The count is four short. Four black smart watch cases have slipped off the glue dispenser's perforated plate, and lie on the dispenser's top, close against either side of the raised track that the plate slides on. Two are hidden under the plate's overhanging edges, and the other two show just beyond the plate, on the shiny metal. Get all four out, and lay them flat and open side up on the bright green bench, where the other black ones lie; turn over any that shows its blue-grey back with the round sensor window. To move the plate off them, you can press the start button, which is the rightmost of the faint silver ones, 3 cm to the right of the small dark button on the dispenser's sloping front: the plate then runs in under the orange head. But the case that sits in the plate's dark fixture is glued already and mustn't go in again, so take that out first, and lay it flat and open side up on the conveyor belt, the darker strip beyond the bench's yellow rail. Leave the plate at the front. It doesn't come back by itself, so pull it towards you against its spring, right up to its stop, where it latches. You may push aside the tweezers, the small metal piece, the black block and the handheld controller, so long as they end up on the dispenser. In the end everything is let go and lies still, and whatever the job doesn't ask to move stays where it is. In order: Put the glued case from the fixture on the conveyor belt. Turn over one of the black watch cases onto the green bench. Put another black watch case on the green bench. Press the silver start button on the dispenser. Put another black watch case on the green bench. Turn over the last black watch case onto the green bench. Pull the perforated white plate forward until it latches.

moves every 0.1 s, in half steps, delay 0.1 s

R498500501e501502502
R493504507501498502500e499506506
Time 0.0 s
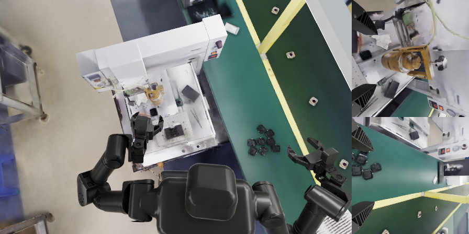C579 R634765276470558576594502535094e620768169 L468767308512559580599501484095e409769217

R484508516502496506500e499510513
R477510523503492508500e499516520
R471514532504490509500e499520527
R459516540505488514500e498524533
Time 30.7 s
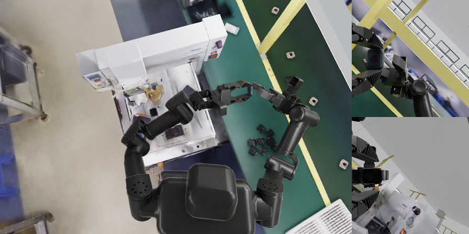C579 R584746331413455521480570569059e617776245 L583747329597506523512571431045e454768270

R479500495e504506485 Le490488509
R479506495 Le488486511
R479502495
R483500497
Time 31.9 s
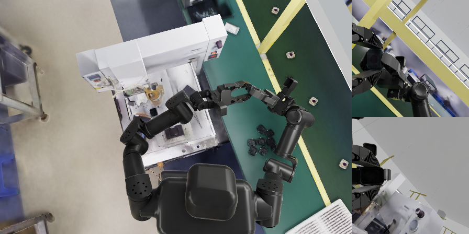C579 R579746330413454520480570569037e616777242 L583747329597506523512571431046e453767271

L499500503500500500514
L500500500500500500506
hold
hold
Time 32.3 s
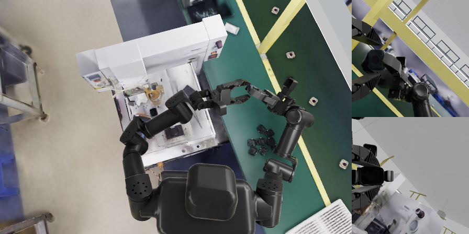C579 R579746330413454520479570569037e616777242 L583747329597506523512571431060e452767271

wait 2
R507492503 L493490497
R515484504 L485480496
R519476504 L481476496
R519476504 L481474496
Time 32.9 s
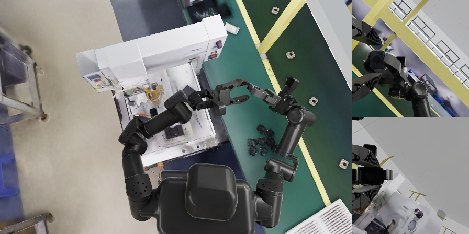C579 R581744330413454521480570569037e618776243 L580744329597506523512571431060e451766271

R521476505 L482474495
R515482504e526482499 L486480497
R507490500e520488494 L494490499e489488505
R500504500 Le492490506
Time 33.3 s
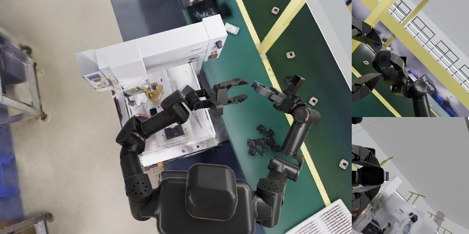C579 R584740331414454520480569569037e621773244 L578740328597505523512571431060e448765271

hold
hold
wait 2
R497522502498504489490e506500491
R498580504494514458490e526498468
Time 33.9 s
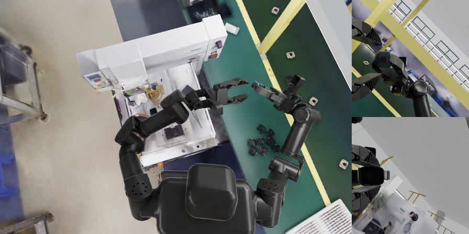C579 R583742331413457522482571568037e624772241 L578740328597506523512571431060e448764272

R511652498491522419490e553490440
R535702484490524389490e572474417
R566720465493518372490e580458407
R590704447503506368490e579442410
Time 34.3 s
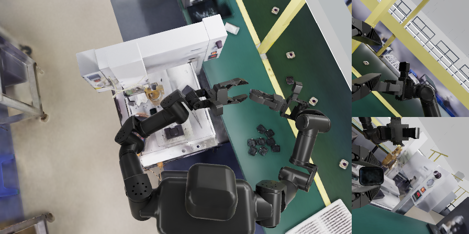C579 R592781330413529539549562561037e634767228 L578740328597506523512571431060e448764272

R591662438509492378490e570432421
R572614442512482396490e556430440
R544570454511478423490e541440460
R516536467507482457490e523462477
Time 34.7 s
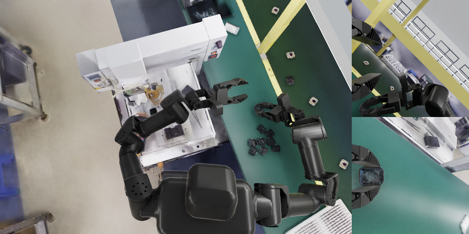C579 R609807320454579540572507569037e646756216 L578740328597506523512571431060e448764272

R502514484503492483490e509484489
R499502496
hold
hold
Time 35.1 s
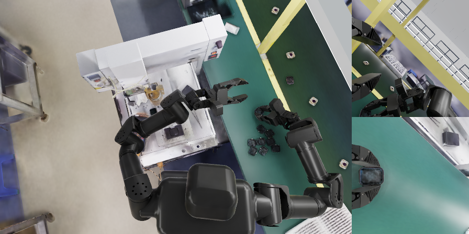C579 R610809318459582540570501572037e648753214 L578740328597506523512571431060e448764272

hold
R497508502
R495518503
R493522504
R495520503
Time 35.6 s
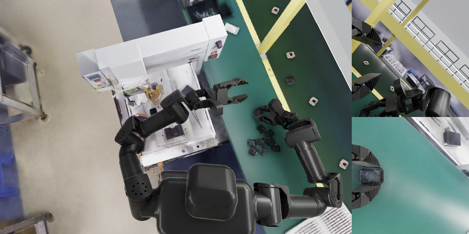C579 R609811318459582539570500572038e648753214 L578740328597506523512571431060e448764272

R496516505
R496514505
R496512505
R498508504501500502519
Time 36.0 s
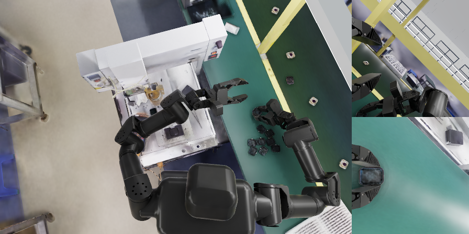C579 R608814319459582539570500572038e647755215 L578740328597506523512571431060e448764272

R499502503501500502519
R500502500500500500517
R500500500500500500508
hold
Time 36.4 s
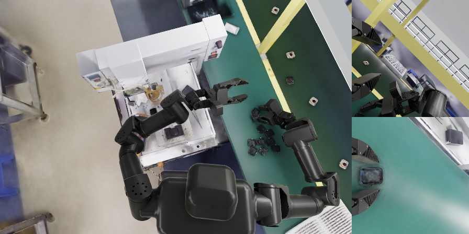C579 R608814319459582540570500572055e647755215 L578740328597506523512571431060e448764272

hold
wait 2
R503490498
R504478495
R504482495
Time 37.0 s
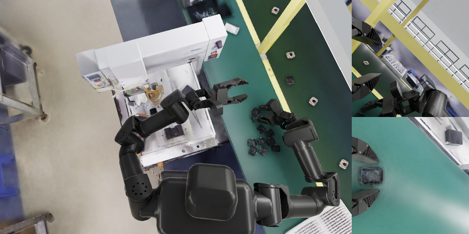C579 R609813319458582540570501572055e647754214 L578740328597506523512571431060e448764272

R505480497
R506476494
R505480497
R501494497
